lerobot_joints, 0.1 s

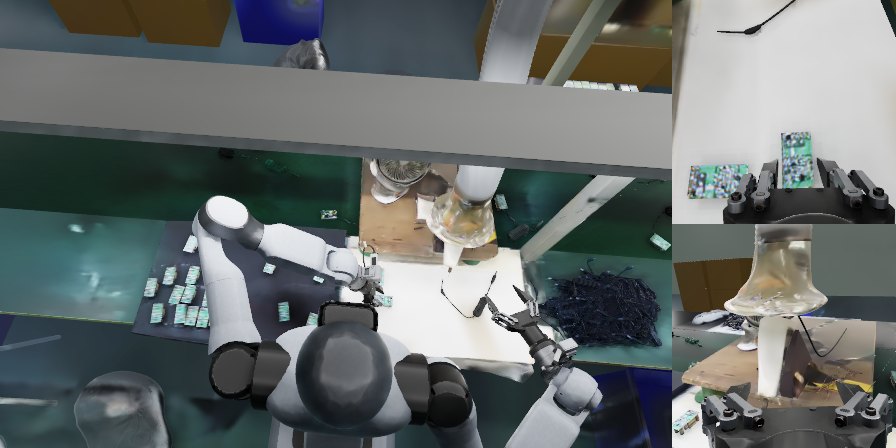R joints -109 66 97 117 42 -23 -67, 297 -437 217, 89 39 -25, 39 -92 -4, 90. L joints 146 69 -87 -112 -82 30 -2, 308 -128 7, -2 -50 -87, -100 3 1, 42. Camera -84 15 1270, 46 2 -89, 8 -100 2
{"right_j1.pos": -109.3, "right_j2.pos": 66.1, "right_j3.pos": 97.1, "right_j4.pos": 116.9, "right_j5.pos": 42.3, "right_j6.pos": -23.5, "right_j7.pos": -67.0, "right_grip.pos": 100, "left_j1.pos": 146.0, "left_j2.pos": 69.3, "left_j3.pos": -87.2, "left_j4.pos": -111.9, "left_j5.pos": -82.3, "left_j6.pos": 30.4, "left_j7.pos": -2.5, "left_grip.pos": 46}

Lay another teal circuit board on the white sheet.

{"right_j1.pos": -109.3, "right_j2.pos": 66.1, "right_j3.pos": 97.1, "right_j4.pos": 116.9, "right_j5.pos": 42.3, "right_j6.pos": -23.5, "right_j7.pos": -67.0, "right_grip.pos": 100, "left_j1.pos": 137.8, "left_j2.pos": 66.5, "left_j3.pos": -83.9, "left_j4.pos": -114.8, "left_j5.pos": -84.0, "left_j6.pos": 27.8, "left_j7.pos": 1.5, "left_grip.pos": 46}
